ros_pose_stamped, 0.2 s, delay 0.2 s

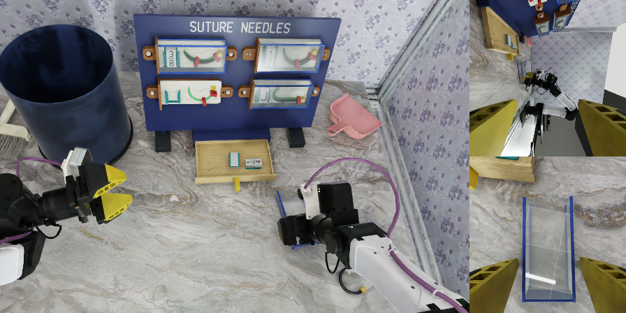R 300 -261 34, 46 9 -88, 20 -98 1, 85. L 306 130 198, 29 -96 0, 1 0 100, 85. Camera -1 2 841, 51 -11 -85, -4 -99 11
right_pose: {position: {x: 0.3002, y: -0.2605, z: 0.0341}, orientation: {x: -0.966, y: -0.100, z: -0.239, w: 0.022}}
right_gripper: {position: 0.0847}
left_pose: {position: {x: 0.3064, y: 0.1297, z: 0.1979}, orientation: {x: 0.700, y: 0.107, z: 0.098, w: 0.699}}
left_gripper: {position: 0.0849}

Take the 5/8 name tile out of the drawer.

right_pose: {position: {x: 0.3432, y: -0.2258, z: 0.0962}, orientation: {x: -0.972, y: -0.080, z: -0.218, w: 0.020}}
right_gripper: {position: 0.0571}
left_gripper: {position: 0.0852}
